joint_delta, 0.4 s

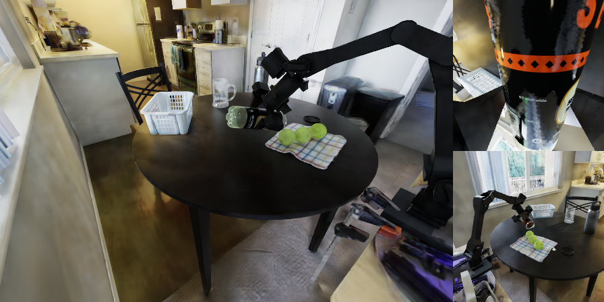R joints 13 114 89 -28 -3 123, 504 131 129, 57 20 -80, -80 37 -48, 71. Camera 66 591 410, 66 -51 -56, -61 -79 0

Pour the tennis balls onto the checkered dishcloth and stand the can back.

R519393297708520185489
